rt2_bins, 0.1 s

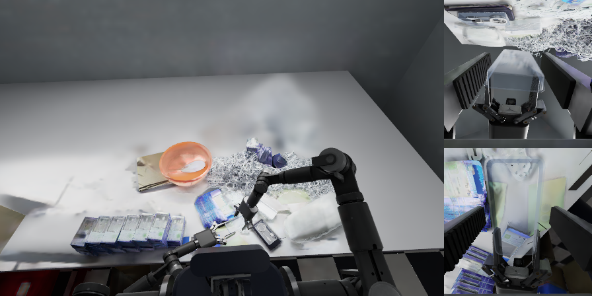R 414 -93 140, -1 23 -97, -90 -43 -9, 73. L 396 -44 119, 44 -87 -22, 89 45 -1, 58. Camera -88 20 1280, 67 -3 -74, -6 -100 -1

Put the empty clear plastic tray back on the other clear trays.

0 128 128 128 128 128 128 1 128 128 128 128 128 128 111
